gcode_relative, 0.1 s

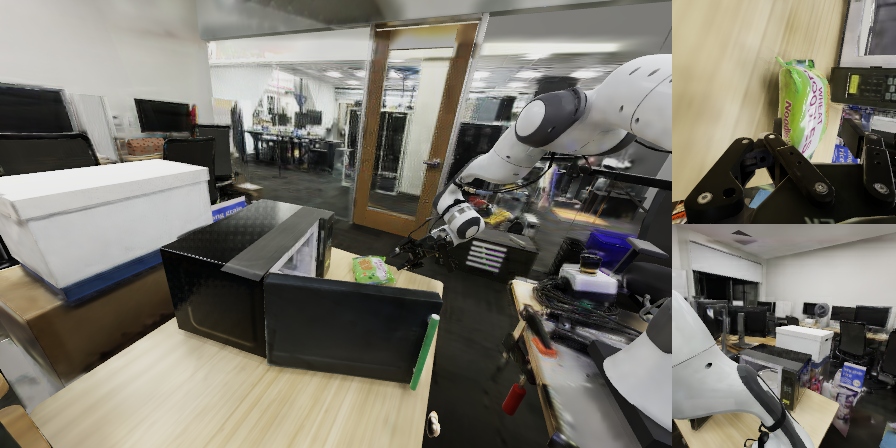R 472 -417 74, 71 48 -52, 45 25 85, 62. Camera 360 421 561, 38 -84 -40, -89 -44 8

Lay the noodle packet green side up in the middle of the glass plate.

G91 G1 X1.7 Y0.9 Z-3.8 A0.0 B0.0 C0.0 S62.0
